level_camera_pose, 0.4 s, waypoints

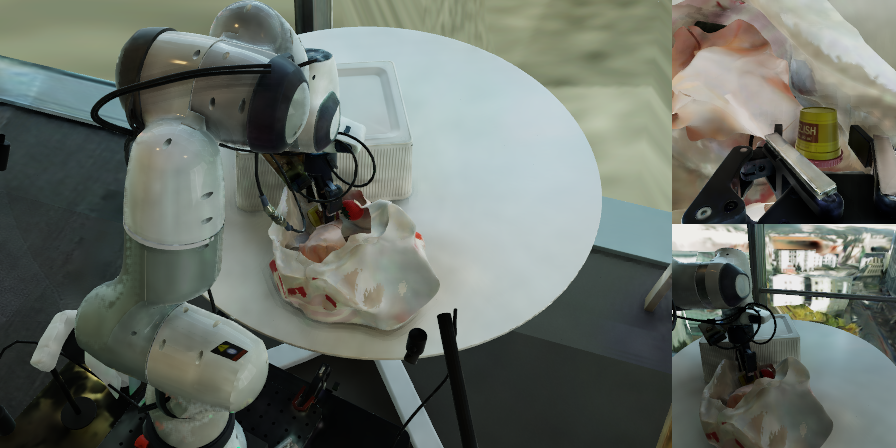R -22 1106 946, 5 99 -13, -49 14 86, 63. Camera 1200, 1 77 63, 100 -1 0
R495777487505599487451514586063

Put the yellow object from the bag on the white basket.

R495780487506599489450513586064
